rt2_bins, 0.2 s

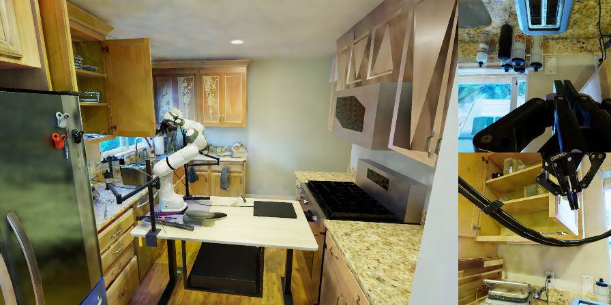R 249 -420 525, 74 -10 -67, 12 99 -1, 0. Camera -694 1546 772, 12 -97 -20, -99 -12 0

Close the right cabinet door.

0 128 150 128 128 128 130 254
